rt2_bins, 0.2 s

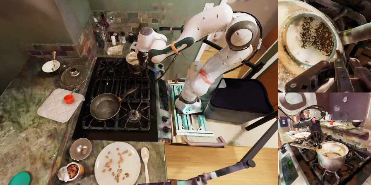R 370 -195 135, 10 -21 -97, -39 89 -23, 7. Camera 335 584 878, 3 -57 -82, -100 -6 0

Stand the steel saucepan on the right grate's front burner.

0 128 128 127 128 128 128 243
